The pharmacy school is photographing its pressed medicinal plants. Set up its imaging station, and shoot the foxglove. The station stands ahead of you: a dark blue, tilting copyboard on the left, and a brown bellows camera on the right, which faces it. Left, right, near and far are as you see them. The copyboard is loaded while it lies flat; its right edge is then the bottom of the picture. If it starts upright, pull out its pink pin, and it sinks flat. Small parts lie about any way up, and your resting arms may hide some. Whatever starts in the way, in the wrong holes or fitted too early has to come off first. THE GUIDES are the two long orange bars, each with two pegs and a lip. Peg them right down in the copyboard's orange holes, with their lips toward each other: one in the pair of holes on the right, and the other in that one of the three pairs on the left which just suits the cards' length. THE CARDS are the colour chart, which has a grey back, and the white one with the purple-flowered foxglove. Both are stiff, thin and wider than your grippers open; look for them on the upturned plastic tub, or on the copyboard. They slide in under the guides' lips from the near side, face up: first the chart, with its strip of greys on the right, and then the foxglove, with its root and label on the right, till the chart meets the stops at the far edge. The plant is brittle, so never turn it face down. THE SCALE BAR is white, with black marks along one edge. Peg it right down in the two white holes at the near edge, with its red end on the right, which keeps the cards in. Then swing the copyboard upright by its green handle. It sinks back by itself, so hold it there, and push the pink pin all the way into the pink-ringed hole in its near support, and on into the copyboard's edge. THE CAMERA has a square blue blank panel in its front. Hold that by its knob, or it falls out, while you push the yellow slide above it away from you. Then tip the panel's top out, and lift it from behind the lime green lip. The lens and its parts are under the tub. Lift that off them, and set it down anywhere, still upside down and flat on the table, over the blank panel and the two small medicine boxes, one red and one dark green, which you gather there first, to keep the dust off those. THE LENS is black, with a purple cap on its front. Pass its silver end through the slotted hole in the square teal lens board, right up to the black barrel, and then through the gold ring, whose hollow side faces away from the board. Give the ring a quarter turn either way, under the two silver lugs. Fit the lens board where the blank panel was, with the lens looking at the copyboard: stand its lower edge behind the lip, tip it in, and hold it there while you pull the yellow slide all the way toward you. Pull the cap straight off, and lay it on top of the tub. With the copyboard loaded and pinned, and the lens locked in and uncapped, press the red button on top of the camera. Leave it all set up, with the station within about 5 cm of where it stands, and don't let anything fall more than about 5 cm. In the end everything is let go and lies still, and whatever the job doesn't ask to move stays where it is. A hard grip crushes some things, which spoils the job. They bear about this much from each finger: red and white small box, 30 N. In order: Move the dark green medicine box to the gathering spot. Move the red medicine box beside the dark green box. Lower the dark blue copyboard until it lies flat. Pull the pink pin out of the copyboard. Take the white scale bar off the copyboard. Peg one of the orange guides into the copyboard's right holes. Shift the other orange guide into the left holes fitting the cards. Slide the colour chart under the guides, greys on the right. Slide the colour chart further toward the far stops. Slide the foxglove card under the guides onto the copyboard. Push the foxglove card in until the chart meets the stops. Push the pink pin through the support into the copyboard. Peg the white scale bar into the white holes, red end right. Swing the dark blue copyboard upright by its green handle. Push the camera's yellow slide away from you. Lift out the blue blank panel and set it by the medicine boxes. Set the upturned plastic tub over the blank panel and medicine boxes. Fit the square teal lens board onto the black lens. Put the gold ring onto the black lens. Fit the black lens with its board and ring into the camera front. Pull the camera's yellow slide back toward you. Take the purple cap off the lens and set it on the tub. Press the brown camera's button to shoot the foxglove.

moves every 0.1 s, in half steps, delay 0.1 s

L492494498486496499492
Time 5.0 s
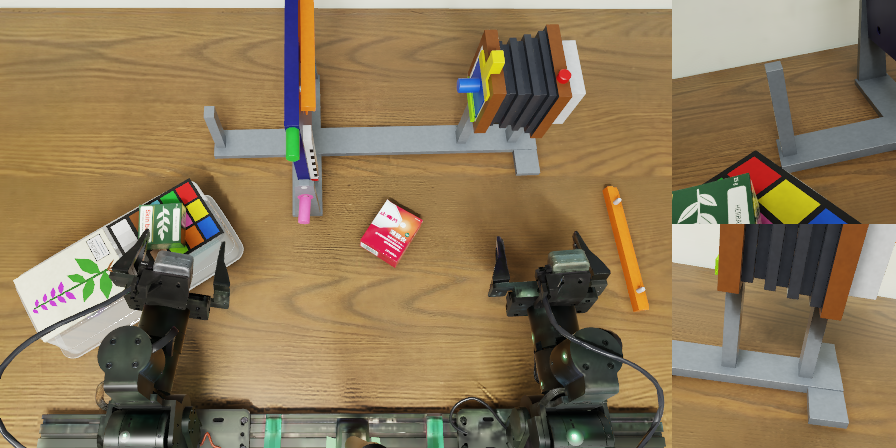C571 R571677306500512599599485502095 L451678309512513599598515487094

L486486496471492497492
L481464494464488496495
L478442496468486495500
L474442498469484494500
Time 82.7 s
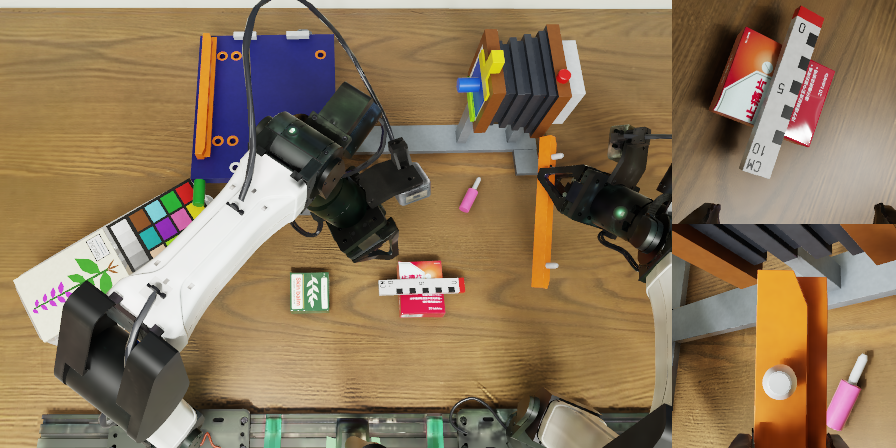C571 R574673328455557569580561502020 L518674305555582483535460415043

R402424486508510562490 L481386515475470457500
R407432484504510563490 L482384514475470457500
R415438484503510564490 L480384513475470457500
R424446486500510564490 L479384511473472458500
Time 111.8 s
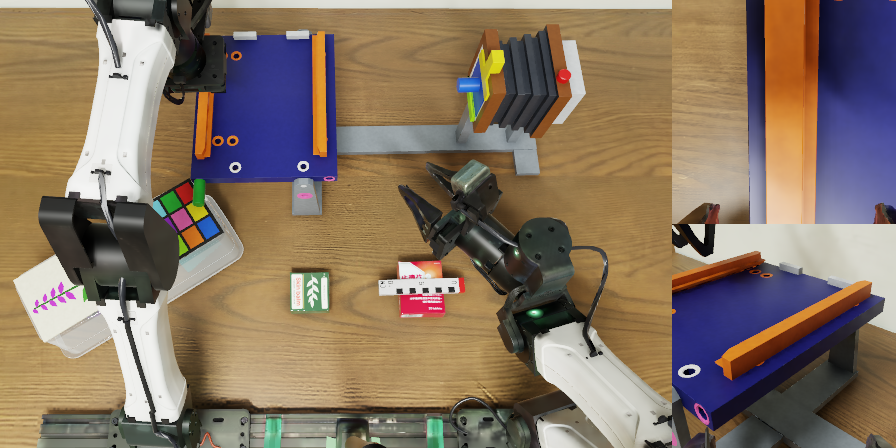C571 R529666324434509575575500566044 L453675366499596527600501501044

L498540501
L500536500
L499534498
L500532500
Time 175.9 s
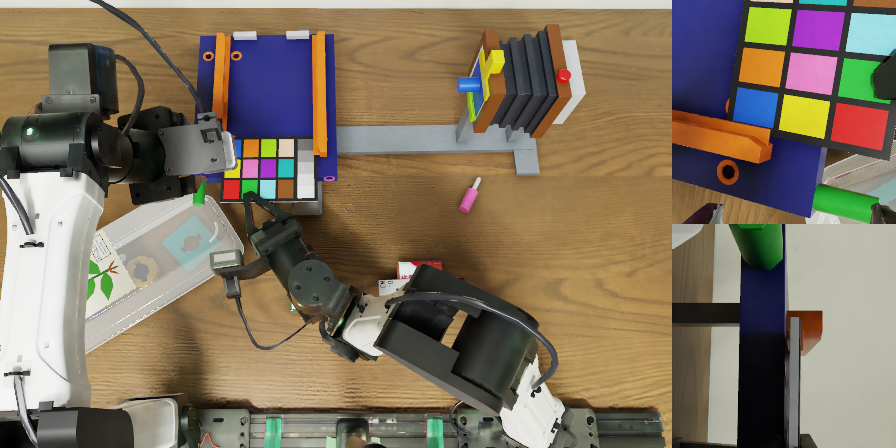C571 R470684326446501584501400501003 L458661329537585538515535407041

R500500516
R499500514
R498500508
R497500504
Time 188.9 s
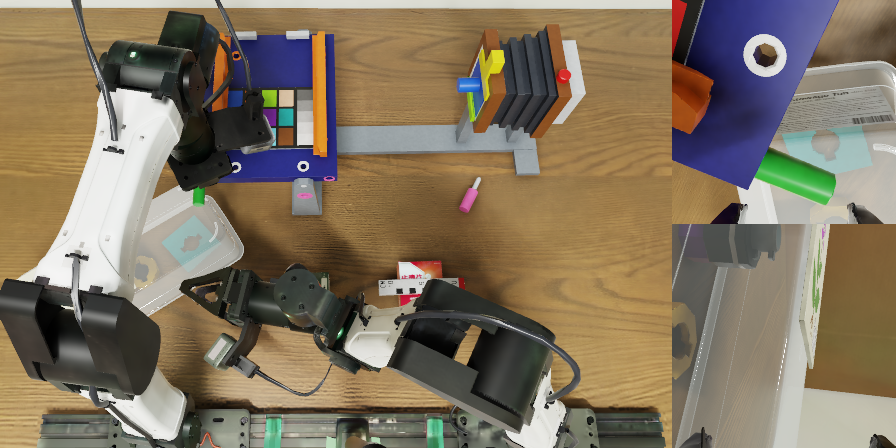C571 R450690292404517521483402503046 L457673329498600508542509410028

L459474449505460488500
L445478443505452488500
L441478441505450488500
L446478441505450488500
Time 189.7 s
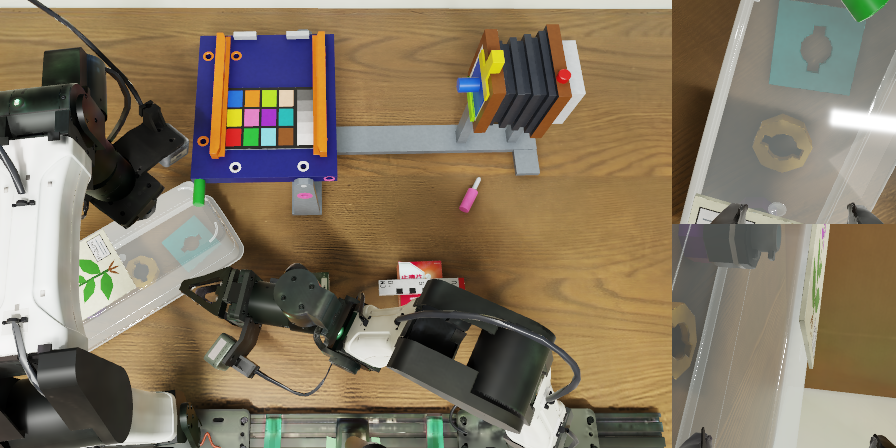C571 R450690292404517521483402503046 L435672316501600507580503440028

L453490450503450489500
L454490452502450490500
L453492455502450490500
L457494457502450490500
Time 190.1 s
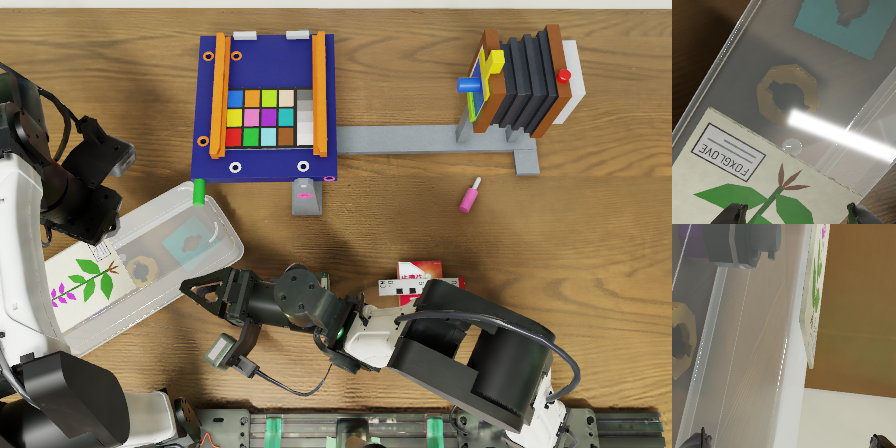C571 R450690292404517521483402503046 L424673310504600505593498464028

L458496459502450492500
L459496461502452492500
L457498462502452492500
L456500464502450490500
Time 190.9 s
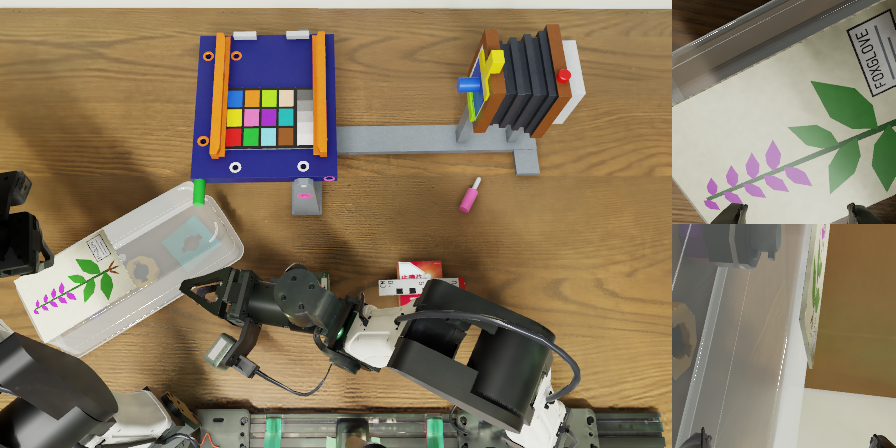C571 R450690292404517521483402503046 L403676298509599506598490516028

L451500476501450493500
L451496481502452495500
L458496486503456496500
L468494490503462496500
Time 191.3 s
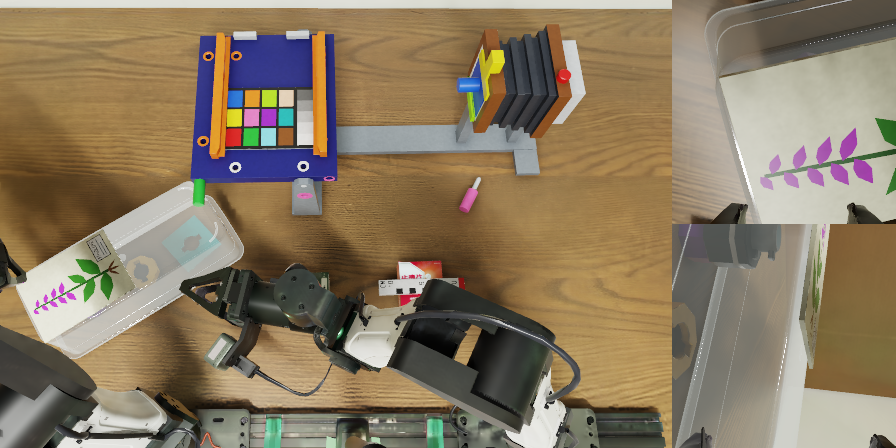C571 R450690292404517521483402503046 L394679293513599505590486541028

L484500500504476500500
L495504507505486502500
L505506509505492502500
L510512506504494500500
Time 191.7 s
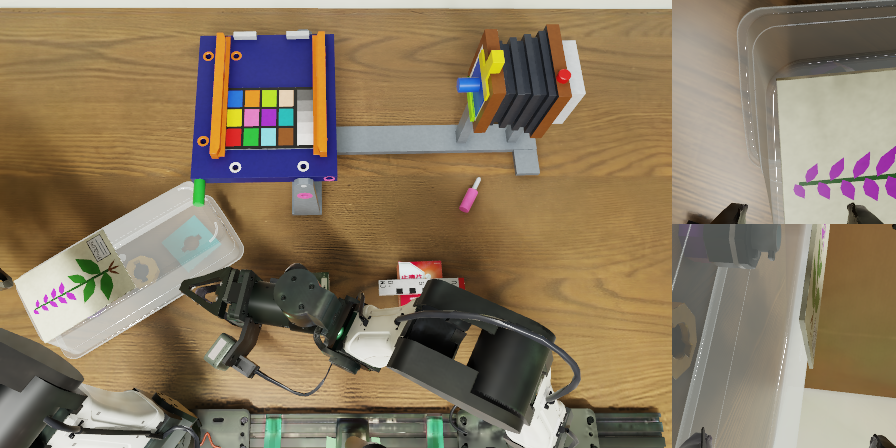C571 R450690292404517521483402503046 L390681291513599506585485551028

L514514504502494499500
L514512504
L514512504
L514510504
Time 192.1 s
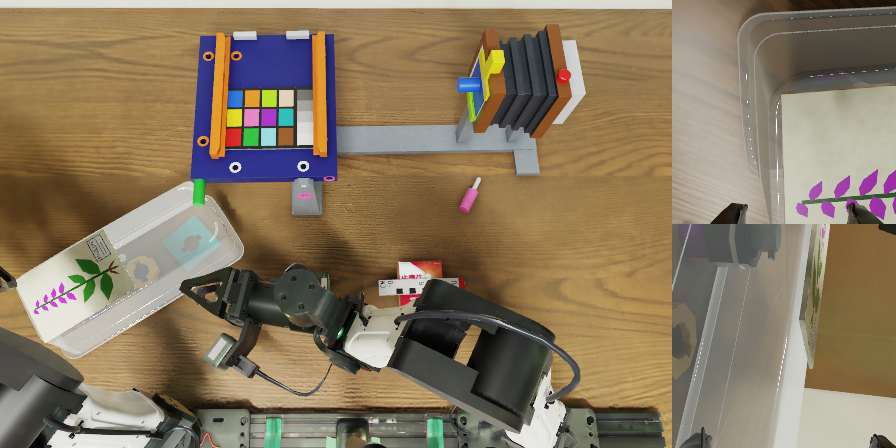C571 R450690292404517521483402503046 L390684291513599507584485552028

L514504504
L512500505
L511498503
L511498503
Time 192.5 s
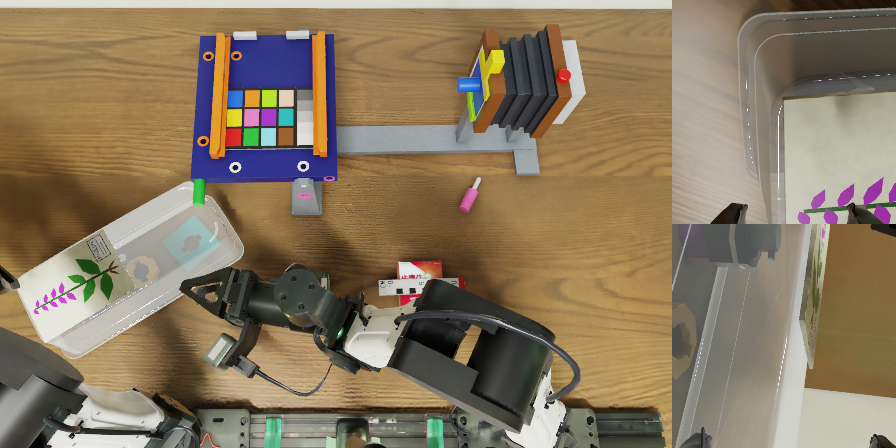C571 R450690292404517521483402503046 L390685291514599507584485553028

L511496503
L511496503
L511494503
L507492505
L506490506
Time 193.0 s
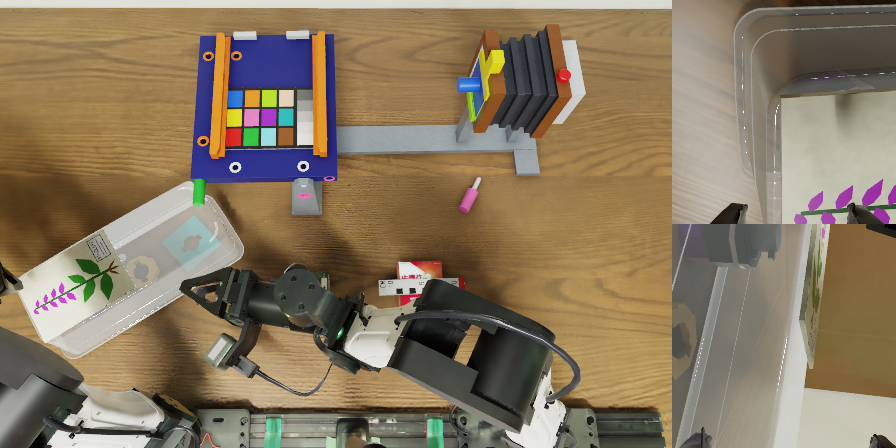C571 R450690292404517521483402503046 L391686291515599506583484554028

L505490504
L503492501
hold
hold
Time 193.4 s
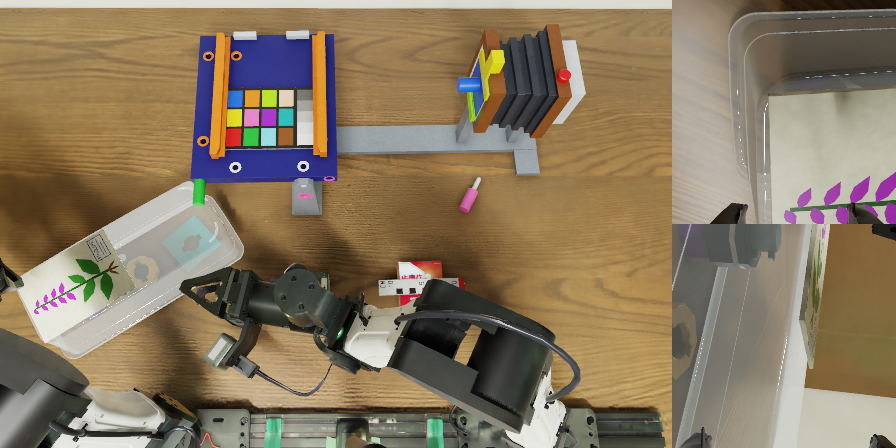C571 R450690292404517521483402503046 L391685292513599508583485554028

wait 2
R484502504 L502520499
R472504506 L504536498
R472506506 L505534497
R472508503 L505524497
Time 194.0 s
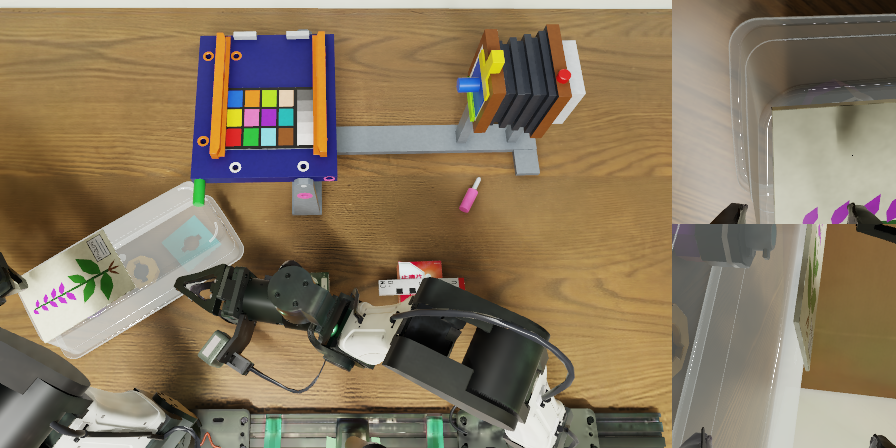C571 R448690293404517521483401502046 L391688292513599508583485554028

R472510503 L502518499
R471508504 L502516499
R476506502 L500512500
R479506500 L500512500
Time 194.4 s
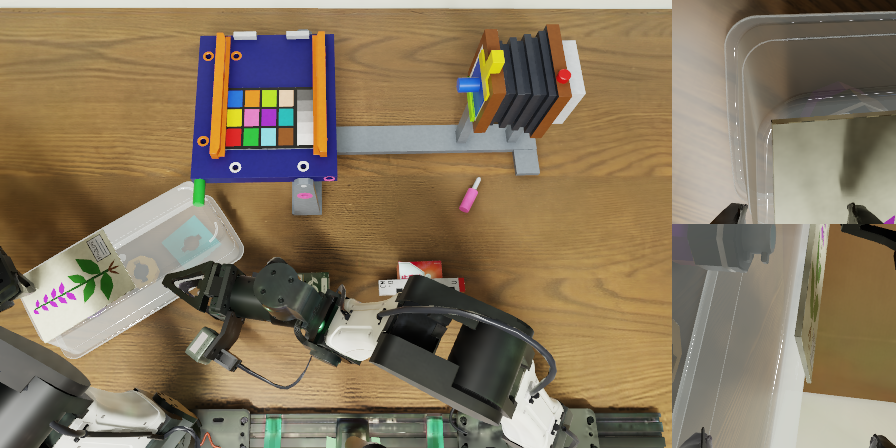C571 R444691294404517521483401502046 L392691292513599508583485553028

R479506500 L500514500
R482506500 L500514500
R484508500 L500508500
R484508500 L500504500
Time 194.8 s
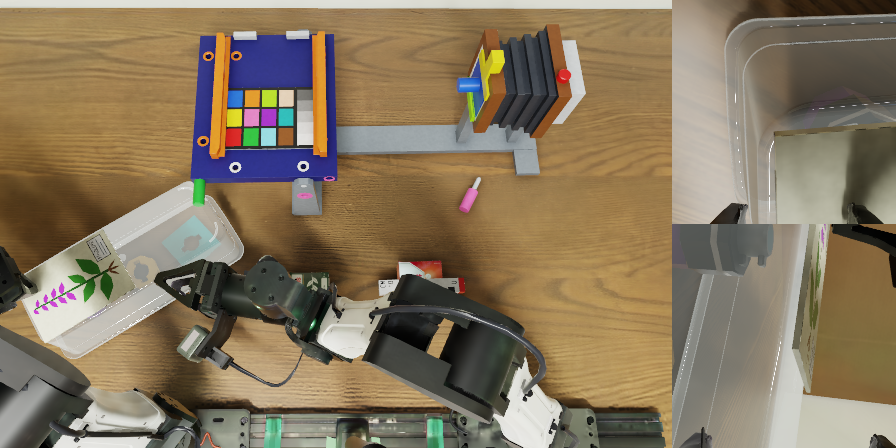C571 R441691295404517521483401502046 L392693292513599508583485553028

R487508498 L500504500
R491506496 L500504500
R495506496 L500504500
R495506496 L500504500
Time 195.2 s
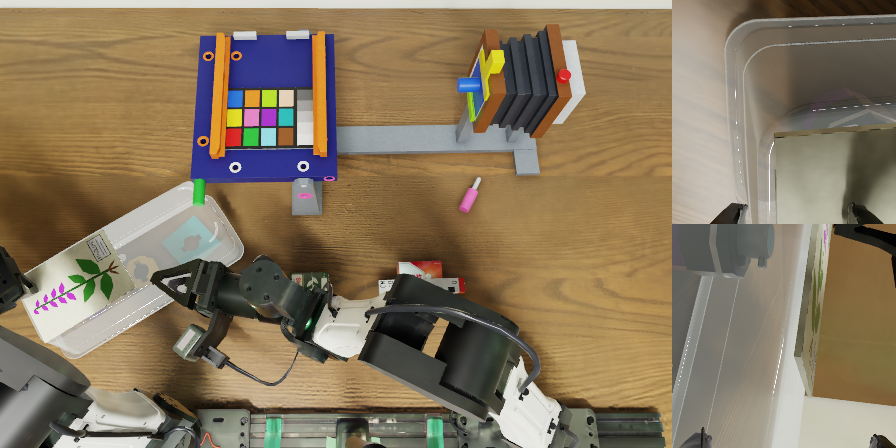C571 R440692295404517521483401502046 L392693292513599508583485553028

R495504496 L500504500
R495504496 L500504500
R496504497 L499504498
R499504498
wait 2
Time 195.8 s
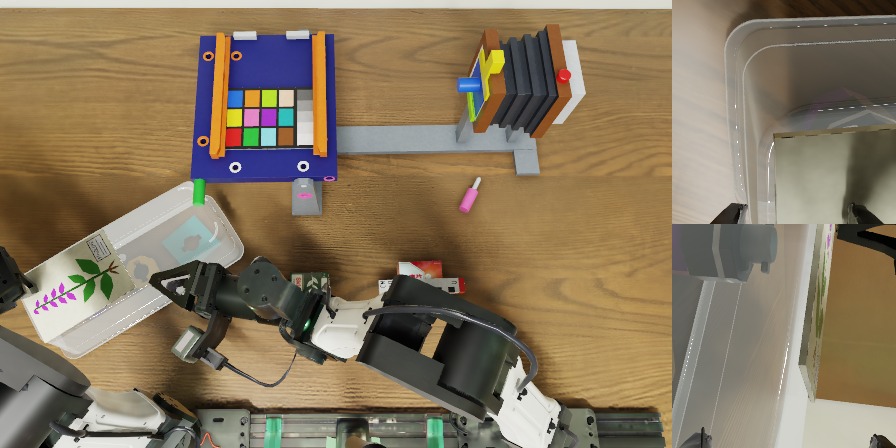C571 R439692295404517521483401503046 L392693292513599508583485553028

hold
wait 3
L500504500
L500506500
L501506497
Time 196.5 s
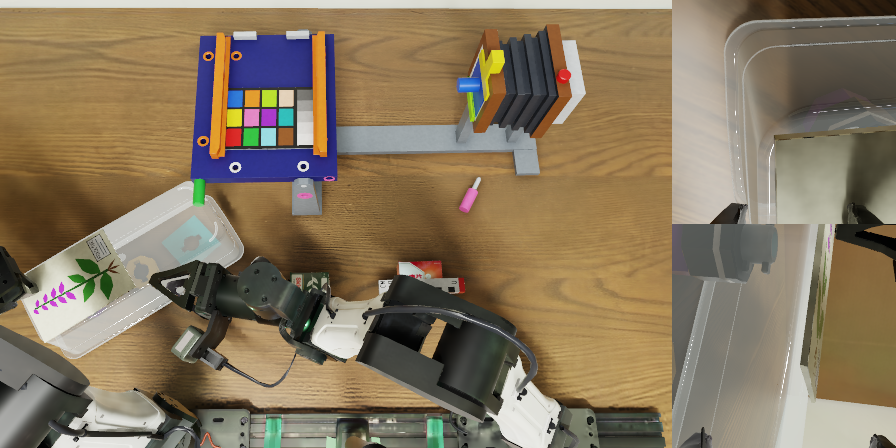C571 R439692295404517521483402503046 L392693292513599508583485553028

L501506497
L501506497
L501504497
L501504497
L501504497
L501504497
L501504497
L501500497501500502500
L499496498
L504494498501500502496
L506492499
L508492498501500502492
L508494498499500503494
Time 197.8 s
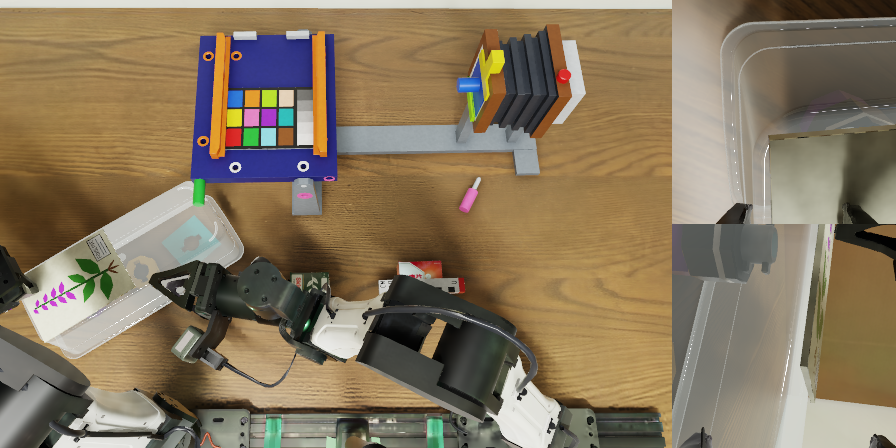C571 R439692295404517521483402503046 L392693292513599509583484553023

L512496496498500501492
L515498499498500501494
L521500500
L526502502
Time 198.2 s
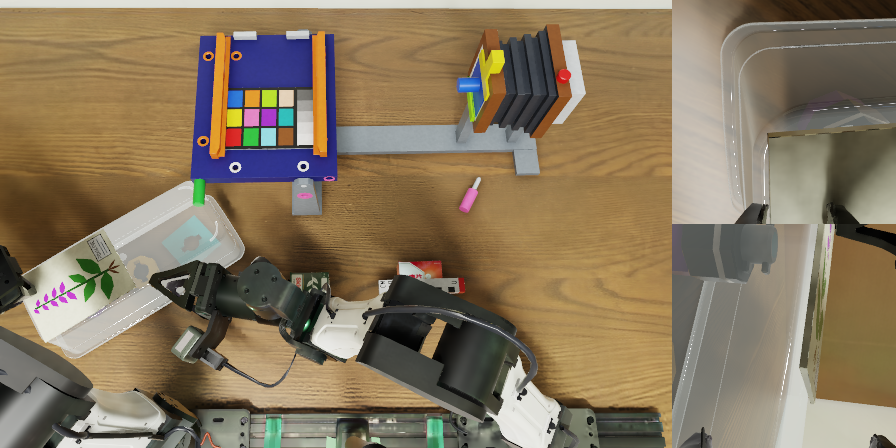C571 R439692295404517521483402503046 L392693292512599510583484554015

L532502505496502497504
L538502507
L543502509497500495508
L549502510497500495506
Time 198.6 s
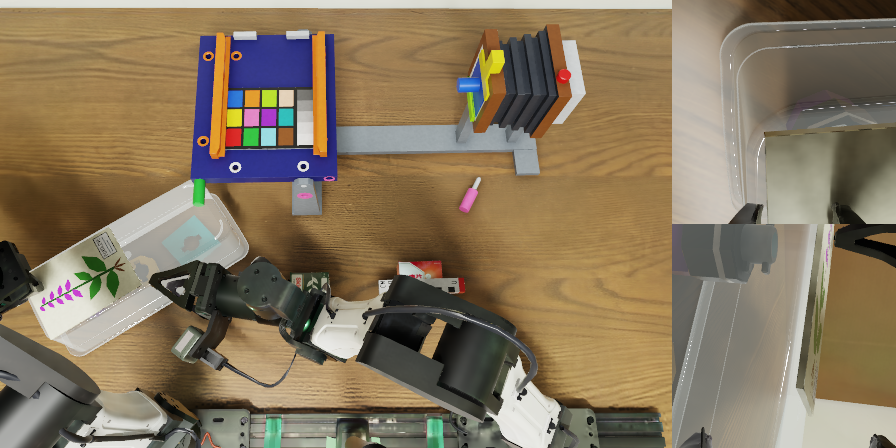C571 R439692295404517521483402503046 L395693293511599509584486553020

L551504511
L551504511499498494500
L548504509499498494500
L542504507499498494500
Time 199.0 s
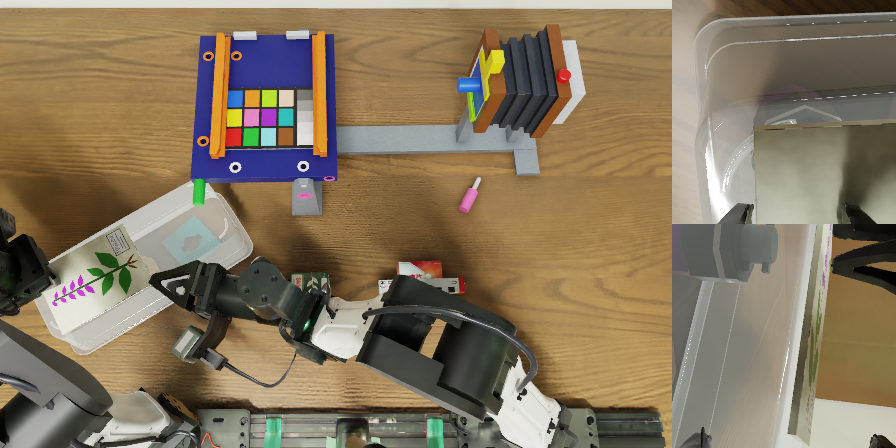C571 R439692295404517521483402503046 L400693295510599508584487553024

L539504504499498494500
L537504505501498493500
L537504505501498493500
L537504505498500492500
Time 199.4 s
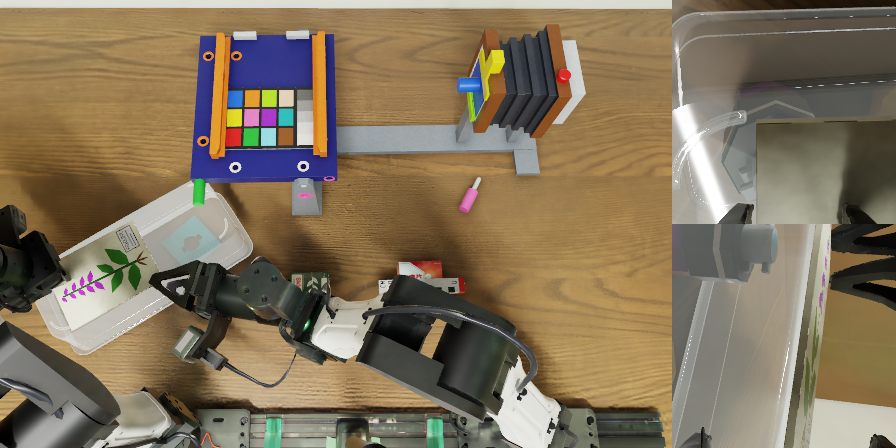C571 R439692295404517521483402503046 L403693296510599509584487553024

L534504504498500492500
L528504501498500492500
L524504498500500491500
L524504498501500493500
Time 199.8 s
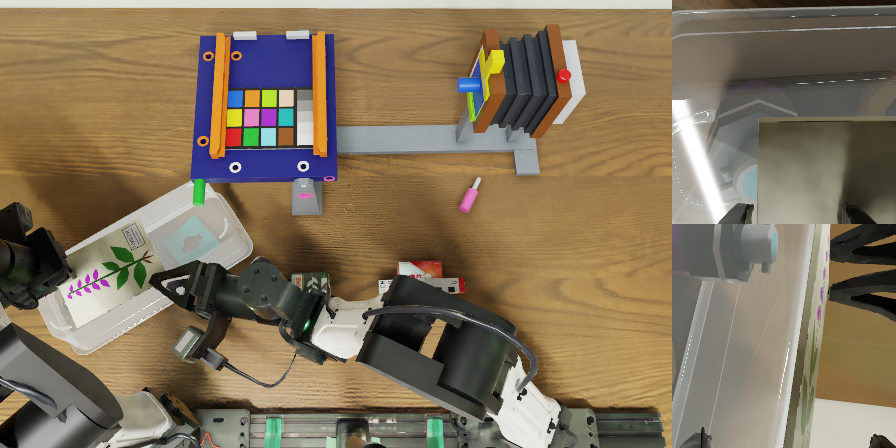C571 R439692295404517521483402503046 L405693297510599508584487553024

L524504498501500493500
L524504498500500491500
L522504499498500492500
L522504499498500492500
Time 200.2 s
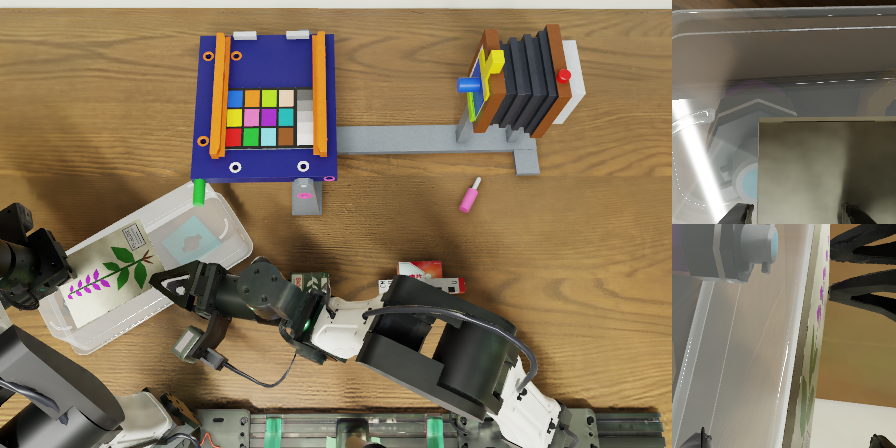C571 R439692295404517521483402503046 L405693297509599509584487554024

L522504499500500491500
L524502498500502491500
L530500500498502492500
L538500503500502491500
L544500506500502491500
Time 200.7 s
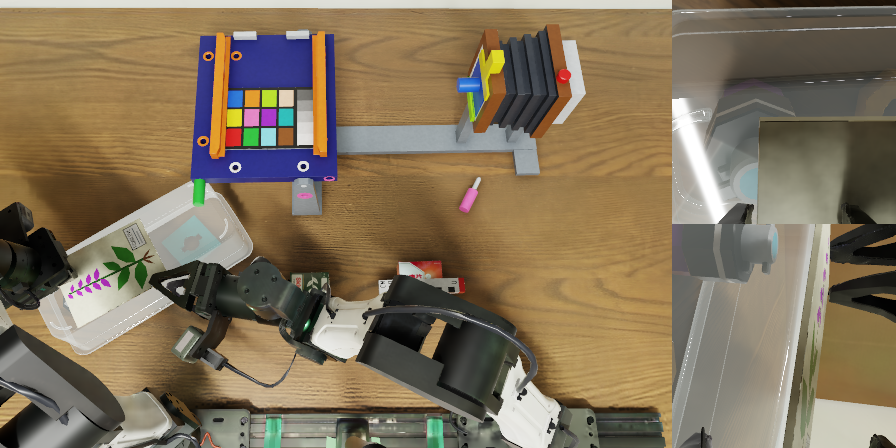C571 R439692295404517521483402503046 L406693297509599509584487553024

L551500507501500493500
L557500508501498493500
L559500509500498491500
L551500511499496494500
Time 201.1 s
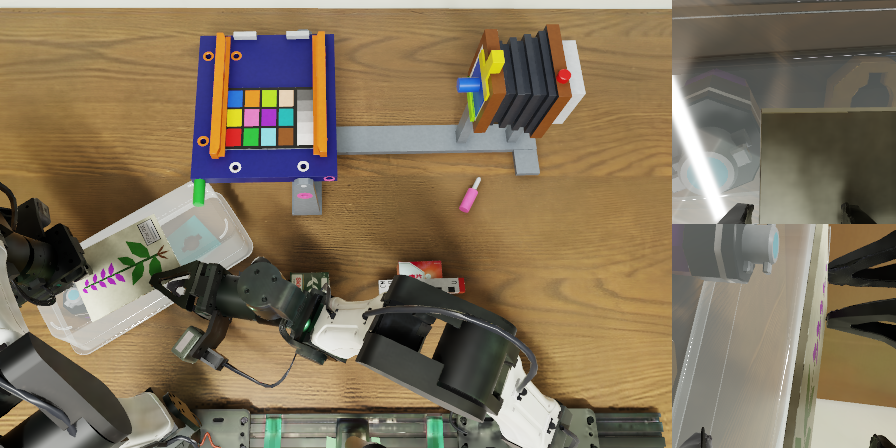C571 R439692295404517521483402503046 L411693299510599508584487552024

L543500509499496494500
L539500504501496493500
L533500503501498493500
L535500502501498493500
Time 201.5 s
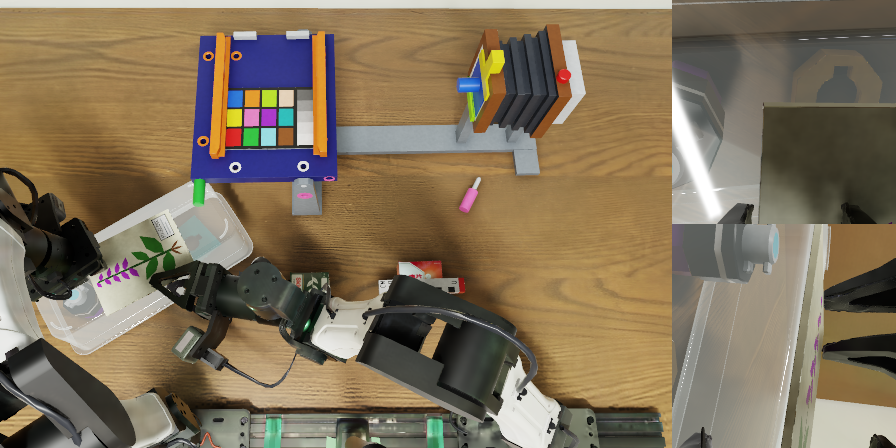C571 R439692295404517521483402503046 L416693300511599508584487553024

L531500504499500494500
L531500504
L531500504
L530500502
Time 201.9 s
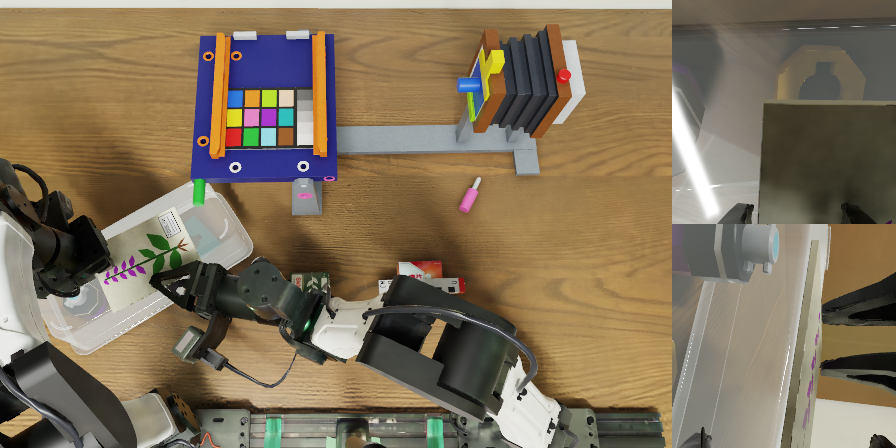C571 R439692295404517521483402503046 L418693301511599508584487553024

L525500500
L520500499
L517500498
L517500498
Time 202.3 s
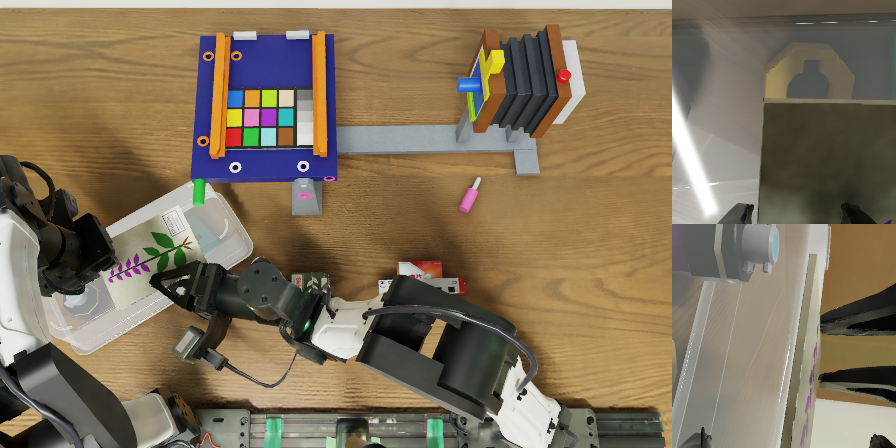C571 R439692295404517521483402503046 L419693302511599508584487553024

L517500498
L517500498
L517500498
L517500498
L514492504504500495500
L508484511506500499500
R500500500500500500461 L501472511506500499500
R502500499500500500461 L495460512507500501500
R500488500500500500482 L488452511506500503500
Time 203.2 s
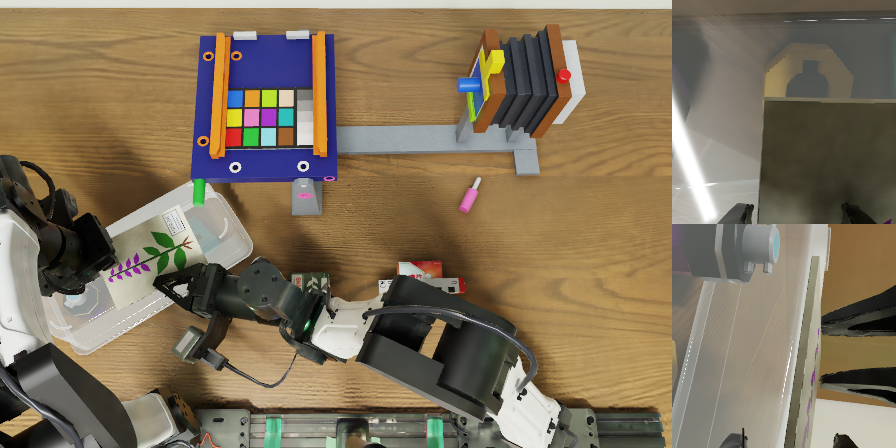C571 R439692295404517521483401503015 L420693302511599508583486554024

R500480500 L482446512506500503500
R500470500499500498495 L476440506506500503500
R498458501500500500495 L468438499505500504500
R496466502 L470444498505502504500
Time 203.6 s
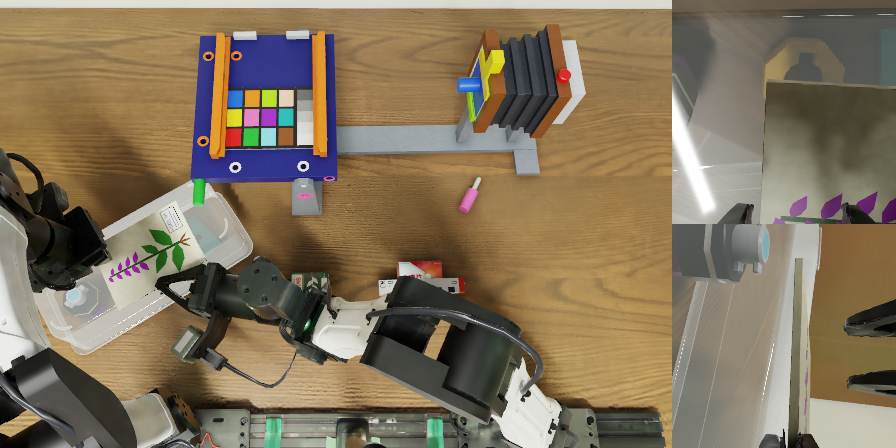C571 R439690295404517521483402503003 L418687302512599507583486554024

R496474502 L475456500505504504500
R496476502 L481464499504504503500
R496474502 L483466498
R496476502 L481466499
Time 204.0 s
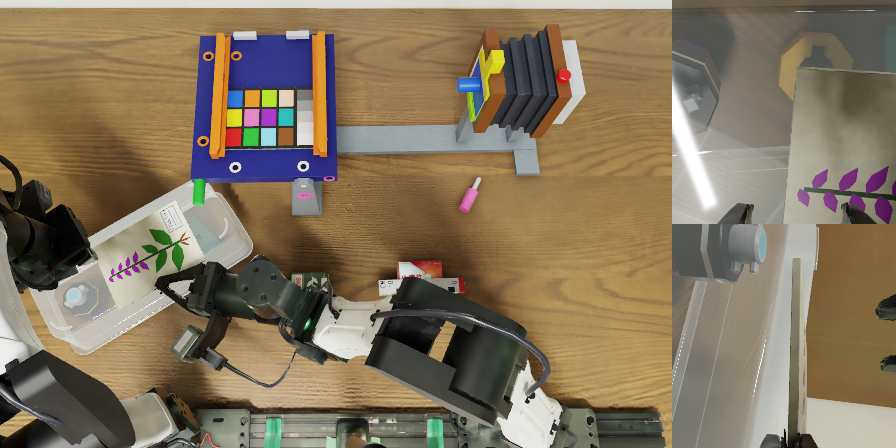C571 R439690295404518521482402503003 L416683300512599507583486554024

R496476502 L481466499
R496478502 L485470501
R496480502 L488474504
R496482502 L491478505
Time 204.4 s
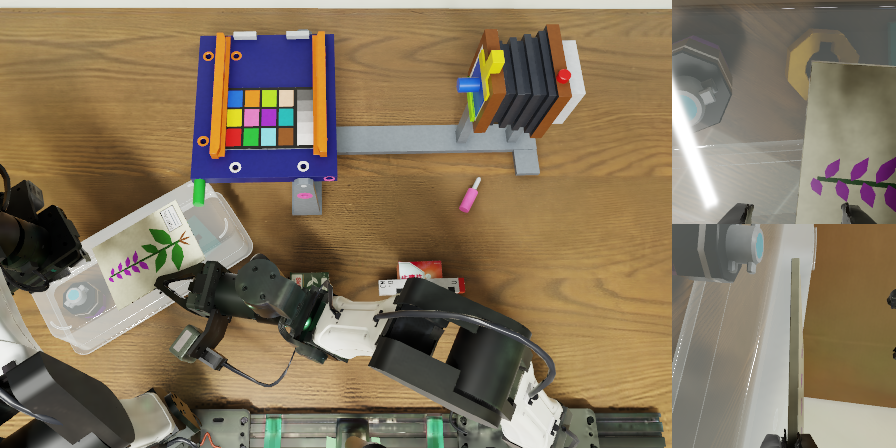C571 R440689295404519520482402503003 L414681300512599507583486554024

R496484502 L493478504
R496488502 L493478504
R496490502 L493484504
R498492501 L496490502
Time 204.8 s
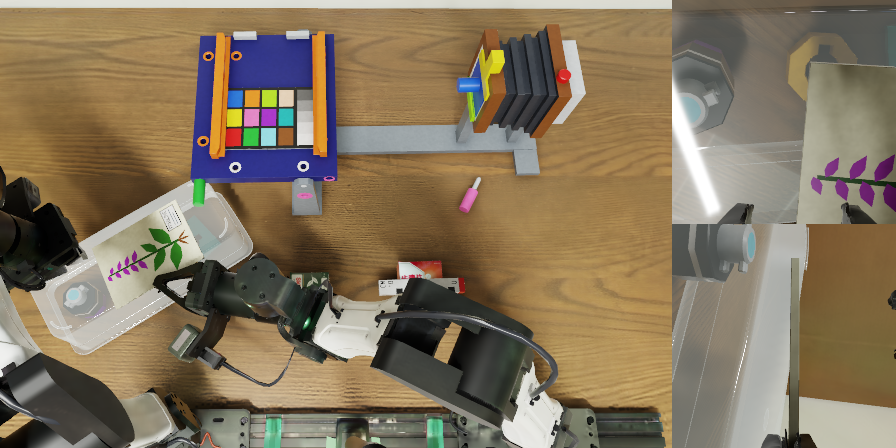C571 R439688295404518521482402503002 L414679300511599508583486553024

R498494501 L498494501
R498494501 L500496500
R498494501
R498494501
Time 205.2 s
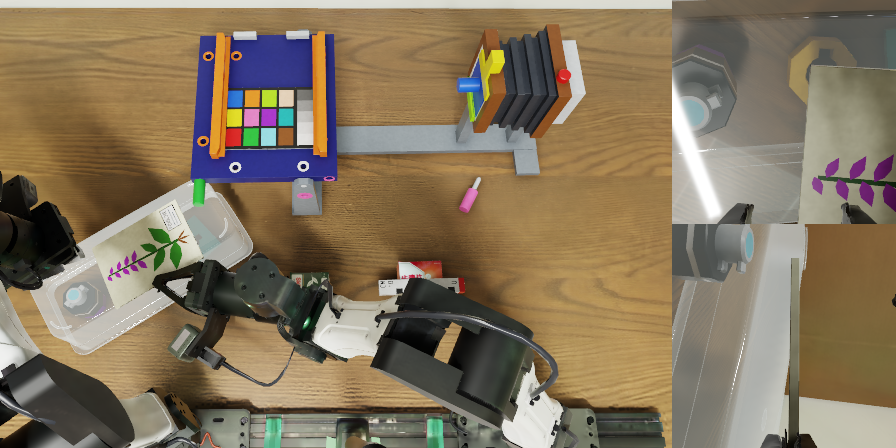C571 R439688295404518521482402503003 L413678300511599509584486553024

R498494501
R498494501
R501496502
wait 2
L503500494497500499500
L510504488
L519496497504514503516
L529490507510530506516
L535490515513542507508
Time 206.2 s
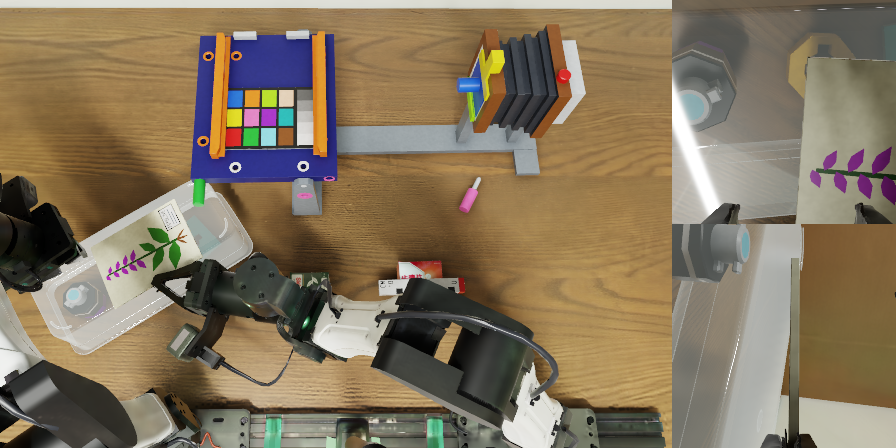C571 R439687295404518521483402503003 L414677300510599510585486551036

L541492521513550507500
L538492525514552506500
L537490528514552506500
L538488529515552508500
